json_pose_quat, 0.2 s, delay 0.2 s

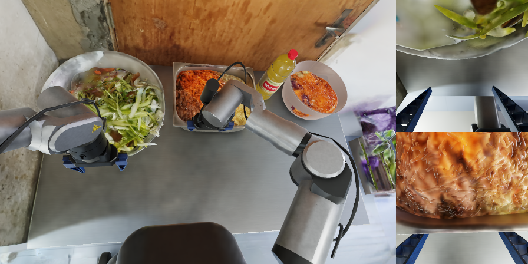R 467 -181 87, 13 0 -99, -2 -100 0, 101. L 312 161 151, -16 -1 -99, 3 -100 1, 101. Camera 151 -2 886, 35 -17 -92, -6 -99 16
{"right": {"position": [0.467, -0.181, 0.087], "rotation": [0.000, -0.998, 0.011, -0.066], "gripper": 0.101}, "left": {"position": [0.312, 0.161, 0.151], "rotation": [0.005, 0.997, 0.015, -0.079], "gripper": 0.101}}

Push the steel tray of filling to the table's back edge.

{"right": {"position": [0.496, -0.183, 0.090], "rotation": [-0.001, -0.996, 0.011, -0.090]}, "left": {"rotation": [0.005, 0.997, 0.015, -0.080]}}
